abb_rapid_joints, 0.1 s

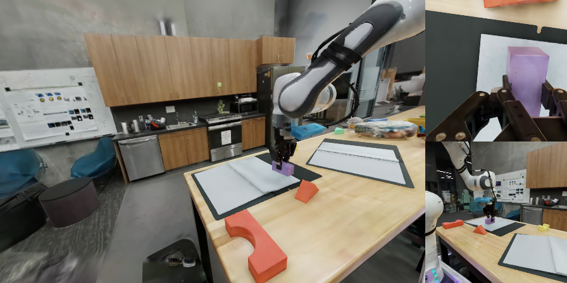R joints 2 -8 -5 -144 -1 137 3, 453 -15 70, 0 2 -100, 8 100 2, 31. Camera 152 499 369, 81 -51 -30, -56 -82 -10
MoveAbsJ [2.4,-8.2,-4.8,-143.8,-1.1,136.7,2.8], vmax, fine, tool0;
g_MoveTo 31.2;

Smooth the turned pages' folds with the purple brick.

MoveAbsJ [4.2,-10.6,-1.7,-145.5,-1.7,136.1,10.6], vmax, fine, tool0;
g_MoveTo 0.2;
